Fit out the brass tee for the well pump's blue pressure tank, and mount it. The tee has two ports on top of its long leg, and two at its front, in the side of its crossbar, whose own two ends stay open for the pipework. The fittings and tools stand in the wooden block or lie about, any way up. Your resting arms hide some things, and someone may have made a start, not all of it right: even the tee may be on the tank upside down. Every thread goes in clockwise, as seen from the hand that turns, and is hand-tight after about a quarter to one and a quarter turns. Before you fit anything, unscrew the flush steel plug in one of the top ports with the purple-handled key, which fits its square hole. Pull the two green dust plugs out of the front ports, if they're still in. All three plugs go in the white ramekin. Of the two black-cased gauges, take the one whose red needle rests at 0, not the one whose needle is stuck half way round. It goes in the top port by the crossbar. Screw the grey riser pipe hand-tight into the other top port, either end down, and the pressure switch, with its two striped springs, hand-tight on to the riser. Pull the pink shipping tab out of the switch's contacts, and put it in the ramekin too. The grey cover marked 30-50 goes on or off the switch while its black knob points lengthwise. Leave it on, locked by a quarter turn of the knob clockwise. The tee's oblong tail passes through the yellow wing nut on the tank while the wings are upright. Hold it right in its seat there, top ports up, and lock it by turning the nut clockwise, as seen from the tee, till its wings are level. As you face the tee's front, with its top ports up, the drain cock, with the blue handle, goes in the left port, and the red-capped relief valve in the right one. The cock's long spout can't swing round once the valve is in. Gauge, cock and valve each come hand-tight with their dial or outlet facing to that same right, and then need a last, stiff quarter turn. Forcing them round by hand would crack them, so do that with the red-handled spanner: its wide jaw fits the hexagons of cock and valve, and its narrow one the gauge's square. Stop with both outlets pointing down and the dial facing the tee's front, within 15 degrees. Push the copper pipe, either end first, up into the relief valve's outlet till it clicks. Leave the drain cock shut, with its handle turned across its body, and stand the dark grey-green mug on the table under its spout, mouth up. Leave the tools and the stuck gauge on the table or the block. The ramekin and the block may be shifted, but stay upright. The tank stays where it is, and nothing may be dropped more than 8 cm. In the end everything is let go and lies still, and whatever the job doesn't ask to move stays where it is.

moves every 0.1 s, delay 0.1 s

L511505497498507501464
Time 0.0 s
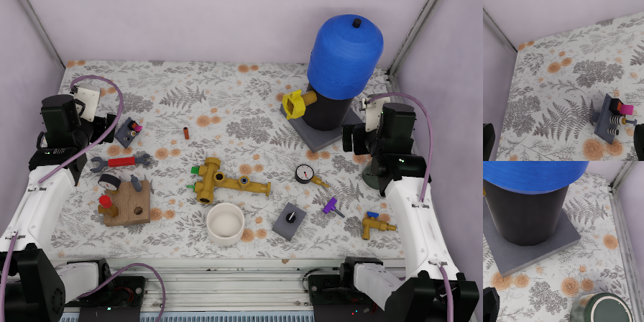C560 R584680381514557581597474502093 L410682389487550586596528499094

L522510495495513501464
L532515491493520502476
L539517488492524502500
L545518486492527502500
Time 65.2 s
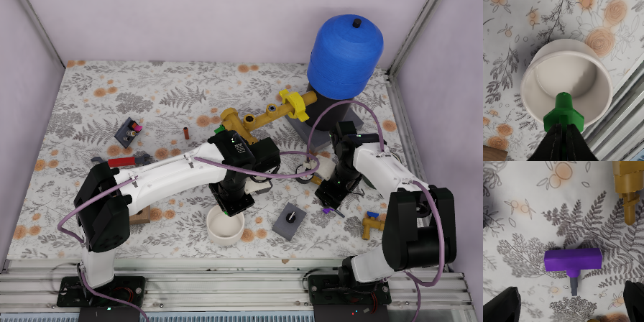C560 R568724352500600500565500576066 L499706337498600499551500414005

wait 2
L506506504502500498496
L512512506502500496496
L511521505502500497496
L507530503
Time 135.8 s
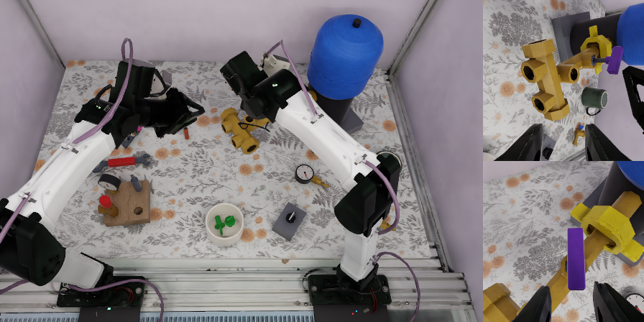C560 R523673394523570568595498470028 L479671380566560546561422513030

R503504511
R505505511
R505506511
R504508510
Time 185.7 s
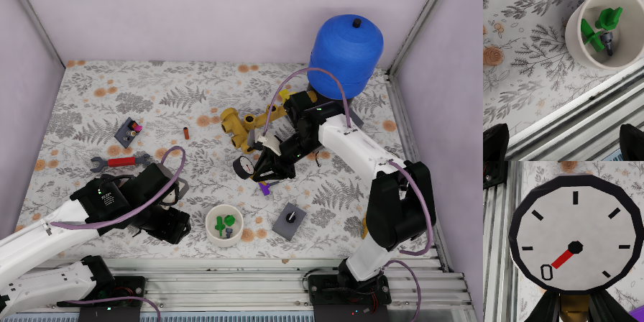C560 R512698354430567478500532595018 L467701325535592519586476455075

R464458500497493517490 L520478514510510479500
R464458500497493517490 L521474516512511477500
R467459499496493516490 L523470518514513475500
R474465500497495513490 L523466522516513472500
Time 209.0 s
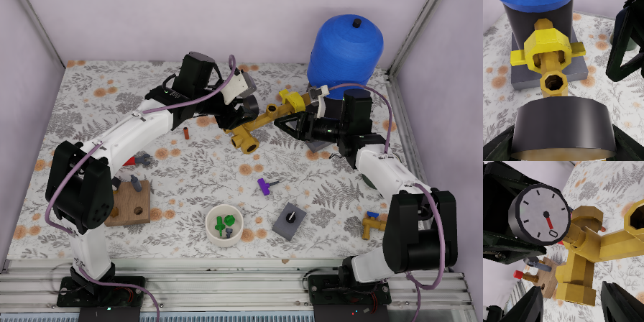C560 R527683384411528537544576548038 L511680394581551528533500406054

L498507490495519501490
L498508490494519501490
L495512483492520502490
L493515475489521503490
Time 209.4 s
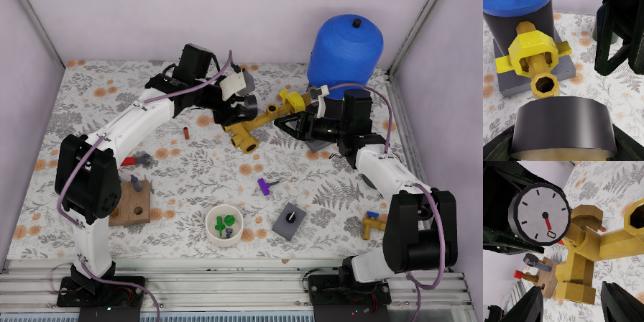C560 R527683384411528537544576548038 L511680394584551515518501402054

L493515476489517503490
L493512482489518502490
L494508488489519501490
L495507492489517500490
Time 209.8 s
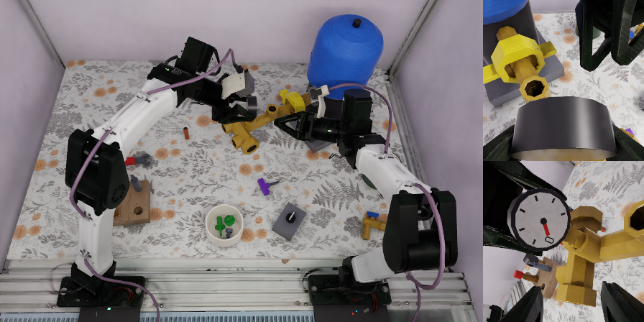C560 R527683384411528537544576548038 L512680393585552503502503400054

L496507493491512500490
L497507493493508500490
L497505498495505500490
L498504501496504499490
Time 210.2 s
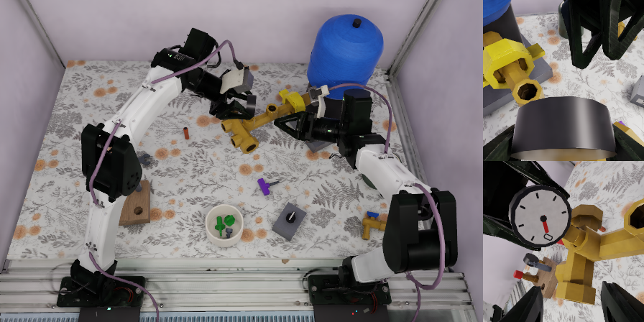C560 R527683384411528537544576548038 L511680393585552492490501401054

L500503503496503499490
L500503503497502498490
L499503503497501499490
L499504502497500498490
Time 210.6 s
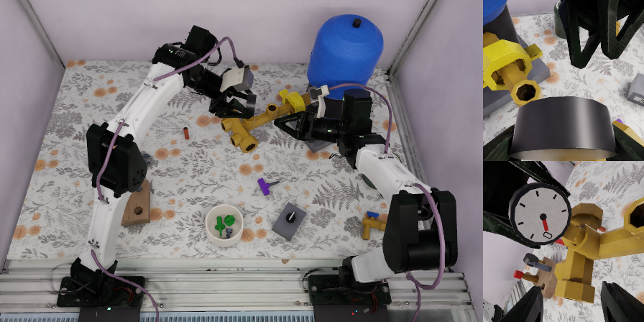C560 R527683384411528537544576548038 L511679394585552489487500401054

L499503502497500498490
L499504502497500499490
L500504502497500499490
L500503502497500499490
L501503501
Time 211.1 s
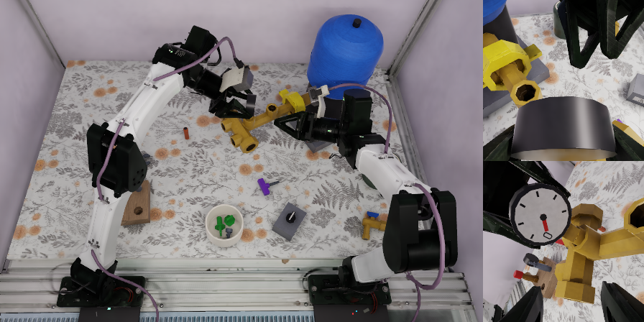C560 R527683384411528537544576548038 L511680394585551488487499401054

L500503502
L500503502
L500503502
L500502502
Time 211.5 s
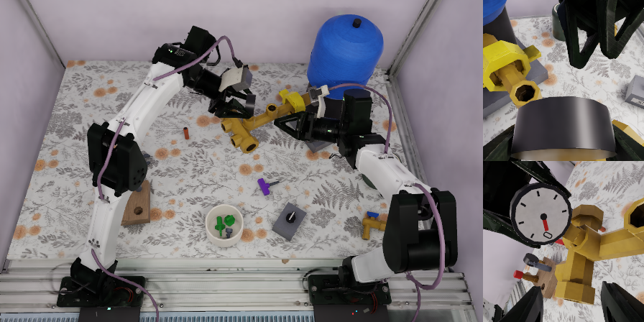C560 R527683384411528537544576548038 L511680394586550487486498401054

L500502502
L500502502
L500502501
L500502501
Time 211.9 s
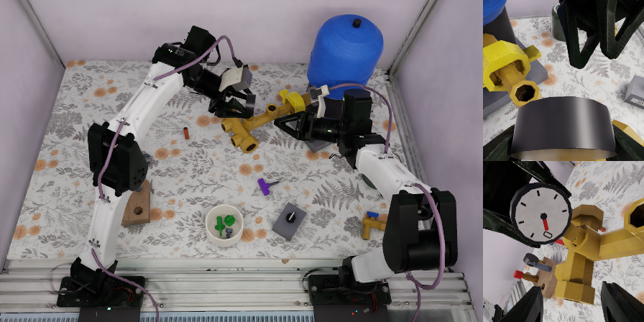C560 R527683384411528537544576548038 L511680394586550487486498401054

L500502502
R507498493499499500500 L500501500500500500490
R514496485498499500500 L501500499
R522491479
R529483474500501500500
R528480474
R523482475502500501500
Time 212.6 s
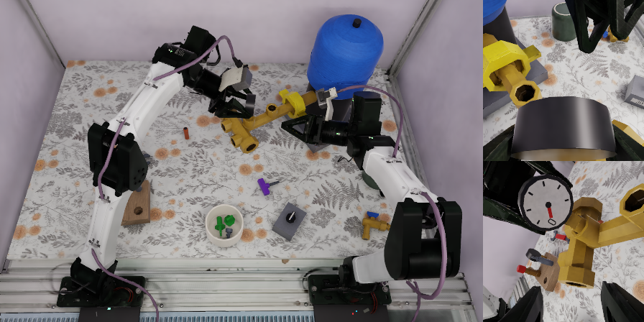C560 R532681380411528537544576548038 L511680394586550487486498401054

R514491481
R508496488
R503499492 L500500500500500500523
R503499494 L500500500500500500523
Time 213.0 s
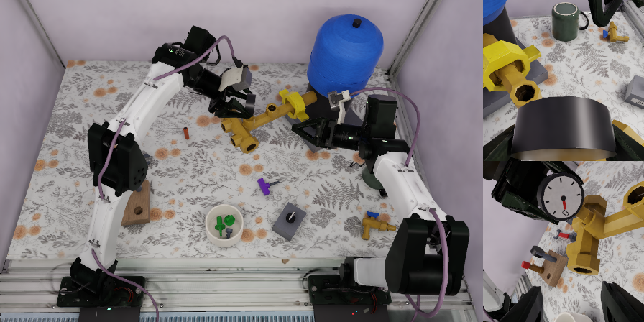C560 R536677376411527537543576549038 L511680394586550487486498401054

R503498495 L500500500500500500522
R503498496 L500496498
R503498496 L499491496
R502498497 L499490495
